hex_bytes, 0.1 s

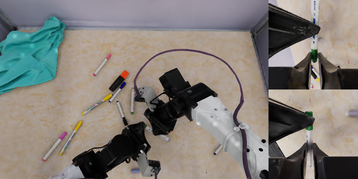R 69 665 105, -54 83 -15, 42 43 80, 12. L 24 667 114, 71 53 47, -26 81 -53, 11. Camera 747, 0 93 36, 100 1 0

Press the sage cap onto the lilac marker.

8047FF7F97FF7BD80AFFF7B98067D07F9751801FFF
